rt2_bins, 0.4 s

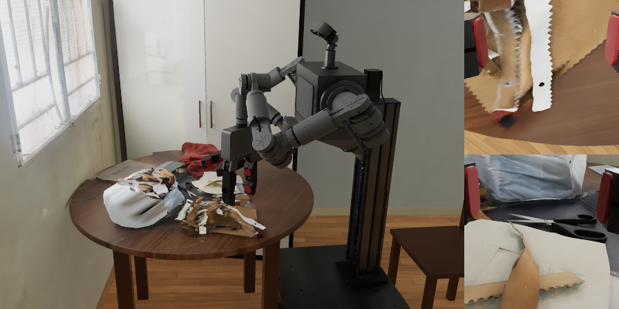R 450 -193 100, 86 48 -17, 49 -87 0, 106. L 360 113 97, 1 -2 -100, -76 -65 0, 106. Camera 561 1777 880, -10 -93 -34, -99 10 0

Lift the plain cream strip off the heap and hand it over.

0 128 128 128 128 128 128 0 59 100 93 135 133 130 0
